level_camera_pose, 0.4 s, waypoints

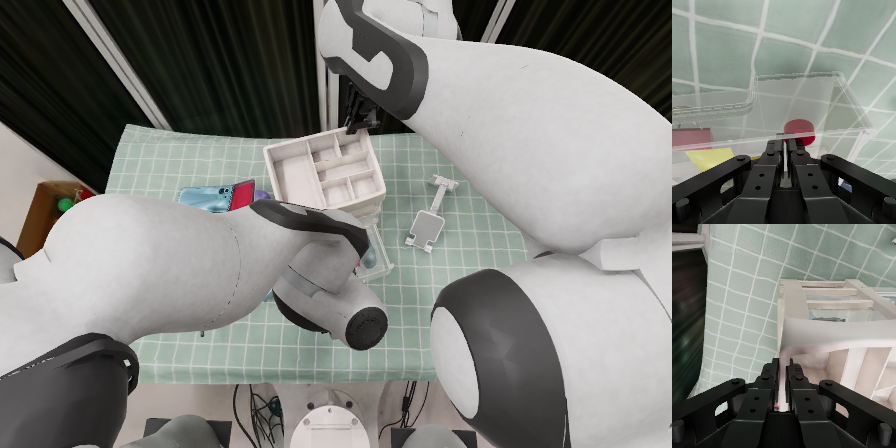R 37 602 462, -26 96 -8, 28 0 -96, 6. L -27 810 217, -24 84 50, -96 -11 -27, 3. Camera 848, 1 93 38, 100 -1 0
R509650365474596492528500404006 L493702304476584550404489473003

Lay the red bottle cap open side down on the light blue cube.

R509650365474596492528500404050 L495691305482587547405497469000
